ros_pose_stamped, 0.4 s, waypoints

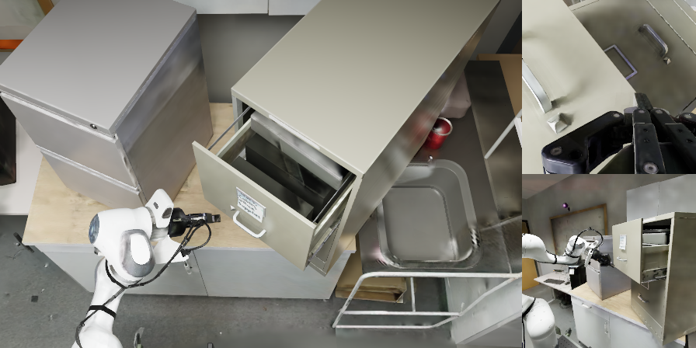R 433 -184 470, 32 -77 -55, 20 63 -75, 0. Camera -115 -304 1752, 47 0 -88, 0 -100 0
pose: {position: {x: 0.4333, y: -0.1835, z: 0.4703}, orientation: {x: 0.018, y: 0.881, z: -0.431, w: 0.192}}
gripper: {position: 0.0003}

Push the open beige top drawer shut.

pose: {position: {x: 0.4298, y: -0.1967, z: 0.4780}, orientation: {x: 0.008, y: 0.876, z: -0.441, w: 0.197}}
gripper: {position: 0.0000}
